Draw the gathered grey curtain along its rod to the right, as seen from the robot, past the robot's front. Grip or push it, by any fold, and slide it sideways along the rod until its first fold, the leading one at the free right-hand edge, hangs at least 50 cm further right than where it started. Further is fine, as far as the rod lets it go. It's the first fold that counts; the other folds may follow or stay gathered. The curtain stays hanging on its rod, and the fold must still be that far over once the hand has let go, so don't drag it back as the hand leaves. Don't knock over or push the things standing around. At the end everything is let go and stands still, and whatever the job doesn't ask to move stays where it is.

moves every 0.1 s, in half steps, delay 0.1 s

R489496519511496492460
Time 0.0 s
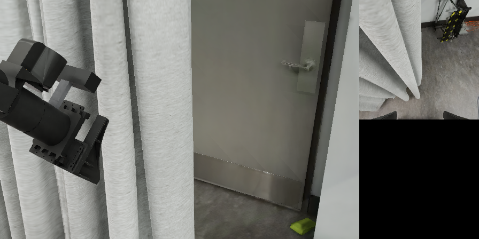C525 R459599407545570555578499438075

R478494540521494487460
R462492568538488478460
R451498587547488474461
R453498600554488469483
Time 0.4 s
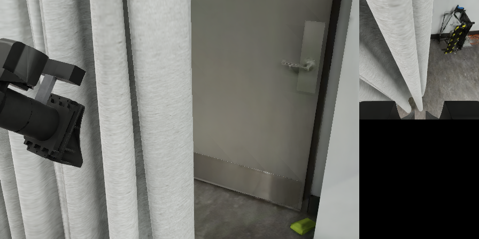C525 R452597415546556569583500445002

R461488607560490467500
R471476601560494467500
R478466593560496467500
R485464576554500473500
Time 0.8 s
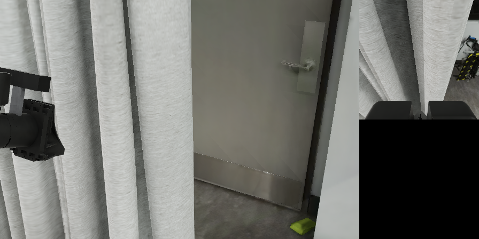C525 R443597430544529585589500454000

R489476565545500477500
R495494545530502483500
R499508531519502487500
R501514519509504491500
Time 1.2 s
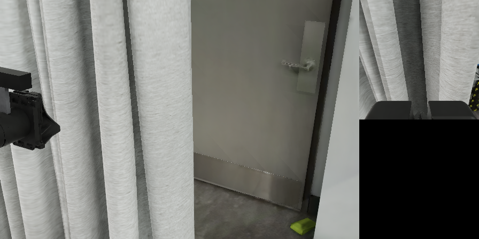C525 R440591439544506590590502456000

R503522511504504493500
R503534506
R503544502492504498500
R504550500488504500500
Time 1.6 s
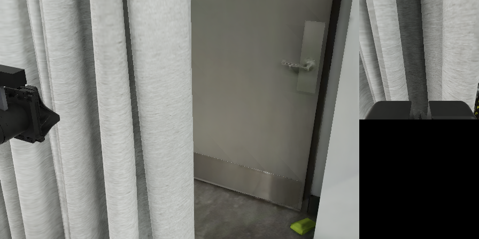C525 R440587441544497590590502456000

R503554499487504502500
R503556499487502502500
R503550499487502502500
R501532498490502501500
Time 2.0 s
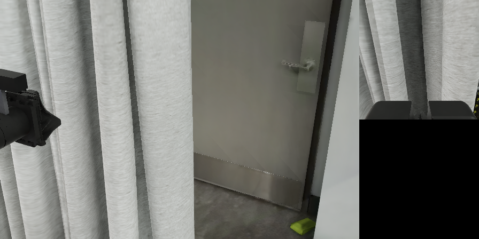C525 R440592441545502589589501455000

R501508498
hold
hold
hold
